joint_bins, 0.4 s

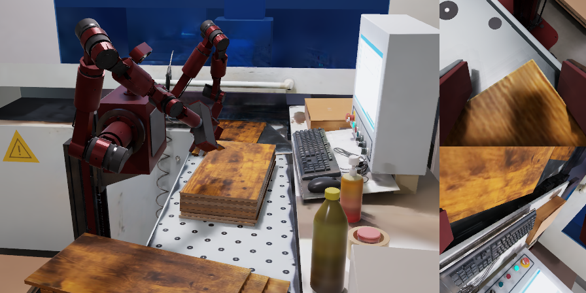R joints 70 71 -45 -131 -16 3 40, 343 -146 270, 38 75 -55, -24 65 72, 92. L joints -56 95 139 -146 -32 -58 30, 189 332 24, -38 -44 -81, -75 66 0, 61. Camera 521 -1774 827, -10 93 -34, 99 10 0

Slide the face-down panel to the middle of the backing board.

152 99 75 131 96 115 95 249 134 126 114 158 118 106 99 167
